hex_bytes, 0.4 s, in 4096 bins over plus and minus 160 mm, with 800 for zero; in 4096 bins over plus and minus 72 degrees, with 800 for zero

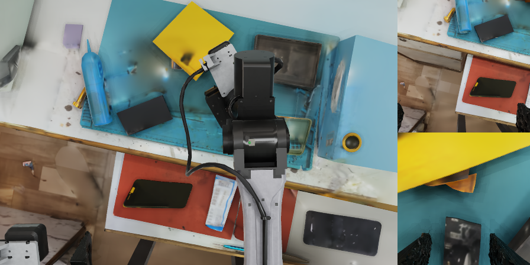R 22 759 0, -18 94 30, 87 1 49, 51. L -230 528 -218, -1 89 47, 100 -1 3, 94. Camera 831, -5 99 -12, 100 5 0

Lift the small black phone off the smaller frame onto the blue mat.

6C77D25CC7B580F8A874B922951C0276B712A861EF
